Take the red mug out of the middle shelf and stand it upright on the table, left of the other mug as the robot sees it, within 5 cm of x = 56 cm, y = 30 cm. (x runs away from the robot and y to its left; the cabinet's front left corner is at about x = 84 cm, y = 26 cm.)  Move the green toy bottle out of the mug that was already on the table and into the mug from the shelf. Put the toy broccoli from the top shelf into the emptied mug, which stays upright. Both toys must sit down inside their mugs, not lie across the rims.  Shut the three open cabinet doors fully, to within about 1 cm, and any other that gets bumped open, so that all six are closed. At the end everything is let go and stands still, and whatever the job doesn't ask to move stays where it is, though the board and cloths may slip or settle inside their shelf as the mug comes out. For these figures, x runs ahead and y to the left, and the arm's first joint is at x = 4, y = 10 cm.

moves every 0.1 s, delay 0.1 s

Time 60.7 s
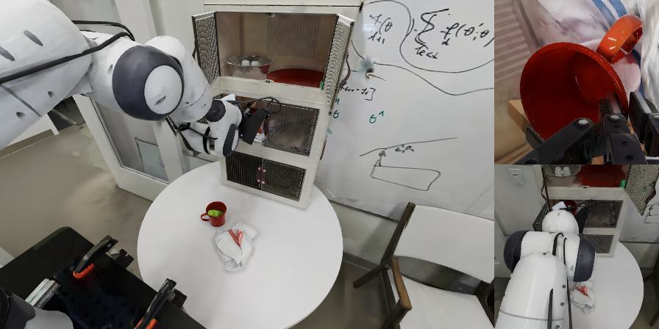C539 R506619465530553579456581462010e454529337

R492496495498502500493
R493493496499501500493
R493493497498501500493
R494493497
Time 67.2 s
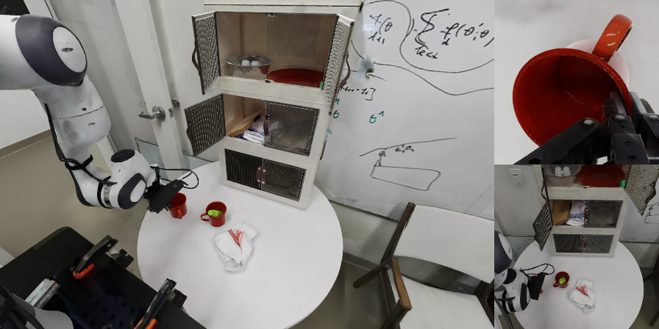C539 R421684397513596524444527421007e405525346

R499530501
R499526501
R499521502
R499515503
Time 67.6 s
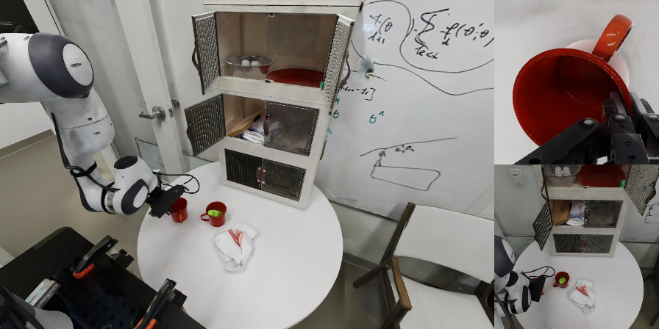C539 R421691396513597522445526421007e405531347

R499511504
R499507504
R499505503
R499503502
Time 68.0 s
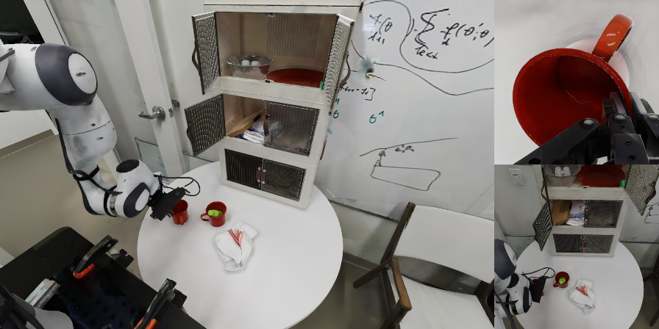C539 R421694396513597523445526421007e405534347

R499502501
hold
hold
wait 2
R499501501501500500522
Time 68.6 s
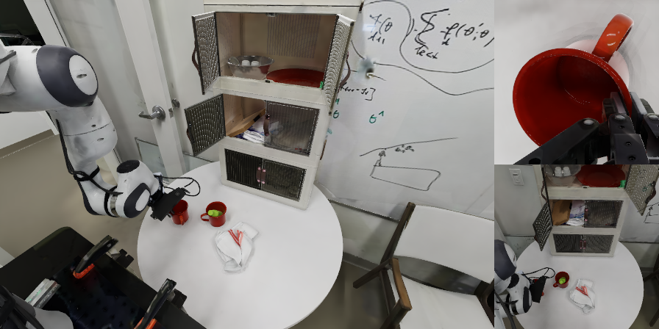C539 R421694397513596523445526421007e405535347

R499501501501500500522
R499501501501500500521
R499501500501500500511
hold
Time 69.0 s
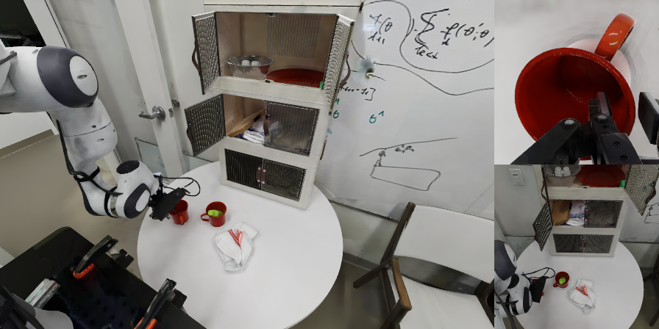C539 R421694397513596524445527421029e405535347

hold
hold
hold
hold
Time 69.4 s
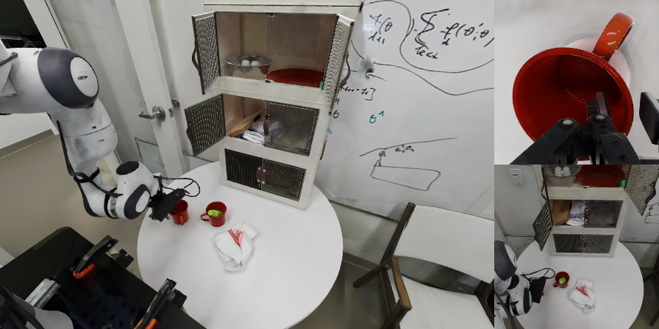C539 R421695397513596524445527421029e405534347

hold
R498489497497500502500
R497478495495500503500
R502463490493506505500
R507449484491511508500
R521450481493522510505
R532457479497530511505
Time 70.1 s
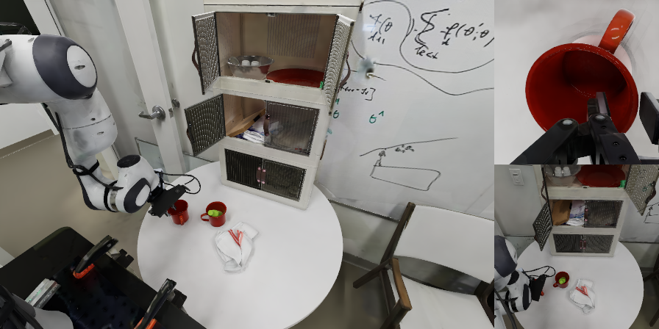C539 R423687398511597521437523426030e410528347

R540466477500536511508
R542475476501539511500
R541478478502540510508
R539478481504541509500
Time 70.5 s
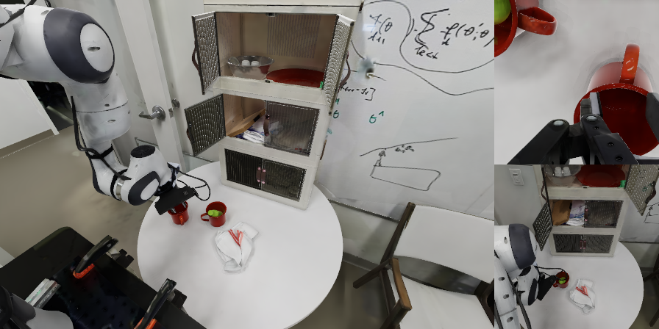C539 R435681394508598520415517451039e422520345

R538478483504541509500
R538478484505541509500
R539477484505540509500
R540477484505540509500
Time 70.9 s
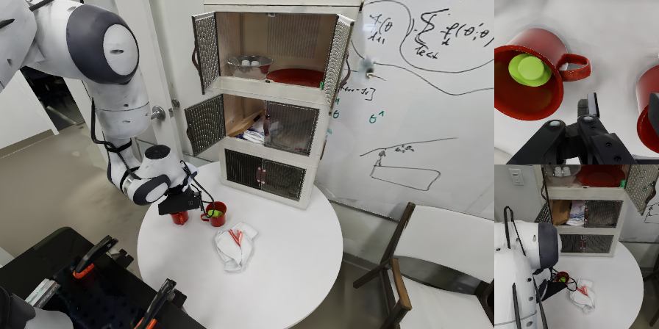C539 R450677391509597522401510496042e437518341

R536479484504538508500
R532480485504535508500
R522483487502526506500
R513485489501519505500
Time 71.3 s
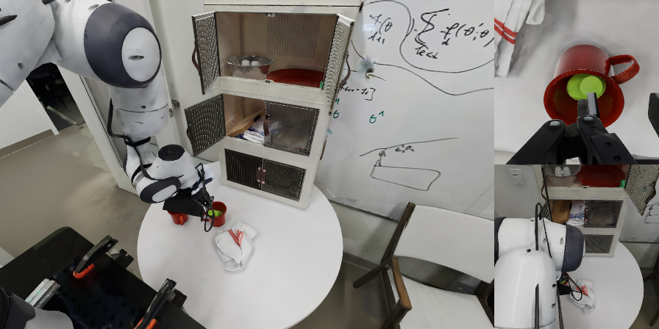C539 R461674389511596524404503529042e447516337

R504488490500511503500
R498490492499506502500
R495491492499503502500
R495491492
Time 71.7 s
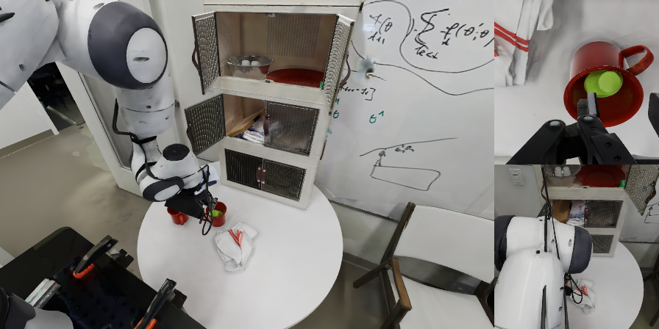C539 R464672389511596524408500540042e450516335

R496491491
R497492491
R498492492
R498494494
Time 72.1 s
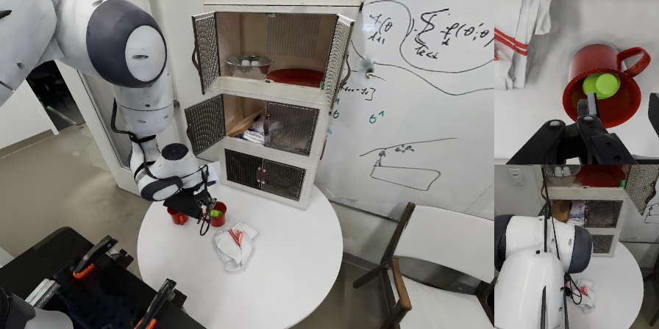C539 R463671388511597524409500541042e450514335

R499496496
R499499498
hold
R500502501
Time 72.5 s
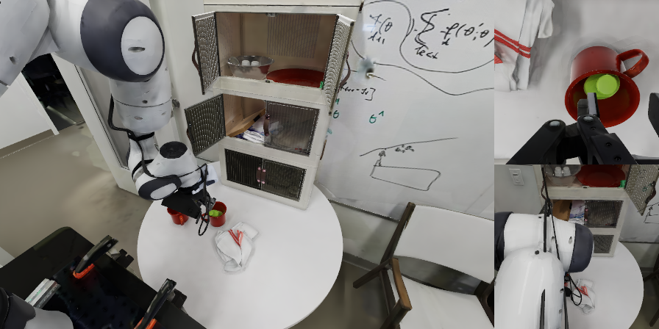C539 R463670387510597523409500542042e450513334

R500502501
R500502502
R500502502
R500502502
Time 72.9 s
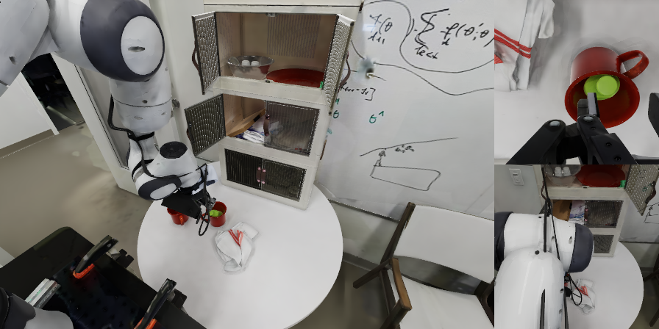C539 R463670386510597523409500541042e450513334

R501502502
R501501502
R501501502
R501501502
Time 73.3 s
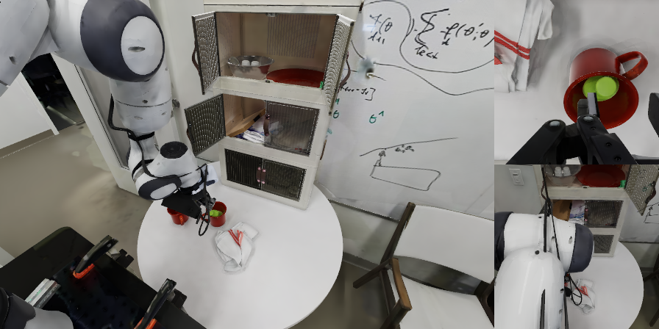C539 R463670386510597523409500541042e450513334

R501501501
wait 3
R502510503
R505519505
R507528508
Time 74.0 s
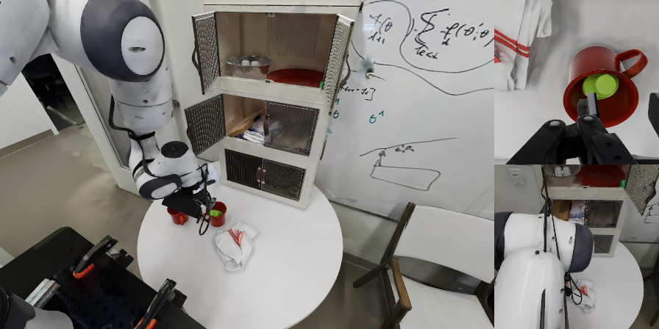C539 R463671387509597523409499541042e450514335

R510536510
R510535509
R508531508
R506526508
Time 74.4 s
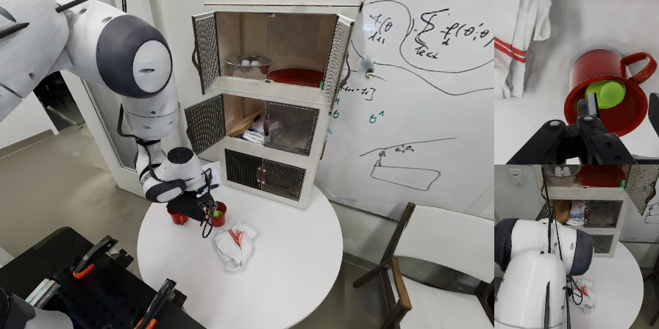C539 R464677389509597523409498542042e451520336

R504522507
R504519507
R503518506
R503514505
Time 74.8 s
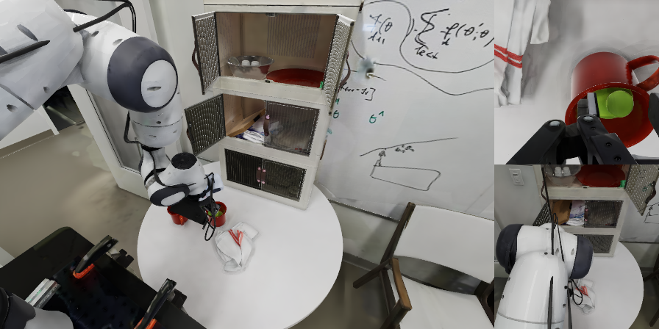C539 R465683390509597523409498542042e452525337

R502511503500498498500
R501508502500498498500
R501506502500498498500
R501505501500498498500
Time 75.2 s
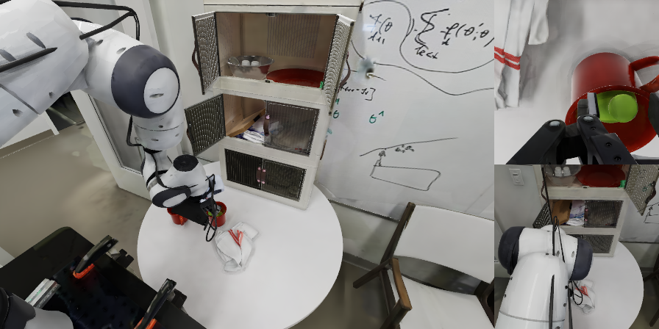C539 R466685391509597523409498542042e452527337

R501505501500498498500
R500504500
R500503501
R500502501
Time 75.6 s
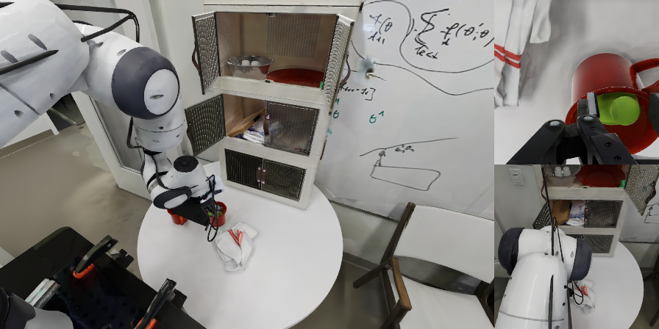C539 R466686391509597523408499540042e451528338

hold
R501500501500501499460
R501499500500501499460
R501499500500501499461
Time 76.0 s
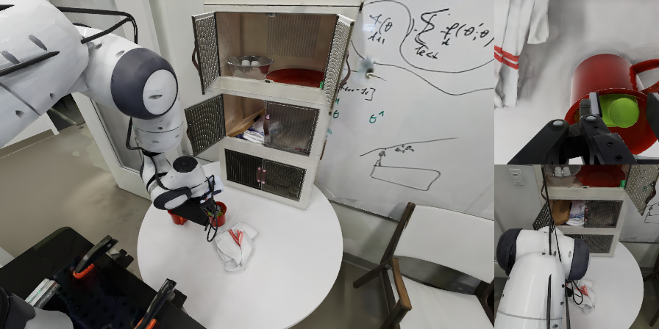C539 R466686391510597523409500540029e450529338

R500499500500501500471
R501499499500500500478
R501499499500500500478
R501499499500500500478
